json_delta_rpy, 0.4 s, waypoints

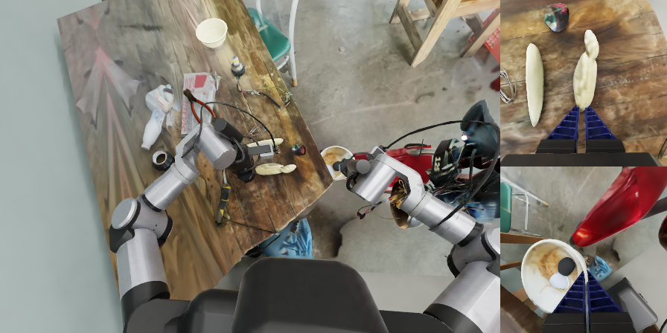R 444 -247 -58, 40 -5 -92, -63 -75 -23, 5. L 433 85 14, 8 -35 -93, -98 -21 0, 12. Camera 150 1 862, 33 12 -94, 4 -99 -11

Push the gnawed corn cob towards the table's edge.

{"right": {"position": {"x": -0.1, "y": -0.1, "z": -0.1}, "grip": 0.01}, "left": {"position": {"x": 4.5, "y": -12.7, "z": -0.6}, "rotation": {"roll": 0.5, "pitch": 0.0, "yaw": -1.1}, "grip": 0.11}}
